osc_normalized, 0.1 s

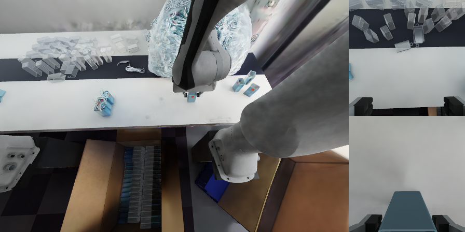R 251 -327 52, -17 0 -99, 0 -100 0, 53. L 327 467 326, 0 -1 -100, -2 -100 1, 78. Camera -76 -224 523, 41 -1 -91, -4 -100 0

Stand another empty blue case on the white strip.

[0.020, 0.000, 0.120, 0.000, 0.003, -0.005, -0.35, 0.000, 0.000, 0.000, 0.000, 0.000, 0.000, -1.00]
